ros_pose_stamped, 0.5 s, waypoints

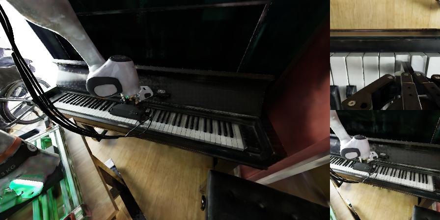R 419 -50 8, 0 0 -100, -50 87 0, 0. Camera 277 -432 473, 46 54 -71, 73 -68 -5
pose: {position: {x: 0.4187, y: -0.0505, z: 0.0075}, orientation: {x: -0.257, y: 0.966, z: 0.002, w: 0.000}}
gripper: {position: 0.0004}

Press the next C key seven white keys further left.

pose: {position: {x: 0.4175, y: -0.0517, z: -0.0014}, orientation: {x: -0.254, y: 0.967, z: 0.003, w: 0.002}}
